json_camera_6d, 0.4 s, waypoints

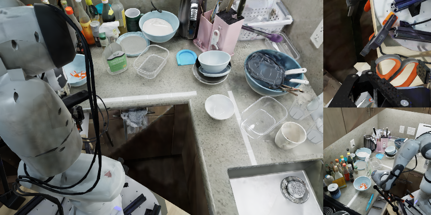R -361 109 934, 16 88 45, -58 45 -68, 68. Camera 880, 0 -54 -84
{"arm": {"position": [-0.361, 0.109, 0.934], "rotation": [0.802, 0.147, -0.580, -0.575, 0.453, -0.681], "gripper": 0.068}}

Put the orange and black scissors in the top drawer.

{"arm": {"position": [-0.432, 0.091, 1.026], "rotation": [0.503, 0.577, -0.644, -0.864, 0.322, -0.386], "gripper": 0.027}}
